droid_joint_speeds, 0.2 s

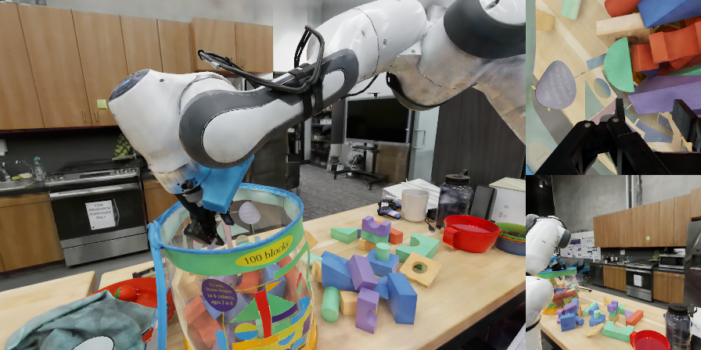R joints 15 37 48 -85 -51 89 38, 494 413 212, 21 -45 -87, -47 73 -50, 50. Camera 20 620 461, 81 -54 -24, -56 -83 -4

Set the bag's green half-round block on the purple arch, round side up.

[-0.15, 0.06, -0.08, -0.25, -0.10, 0.28, 0.07, 0.43]
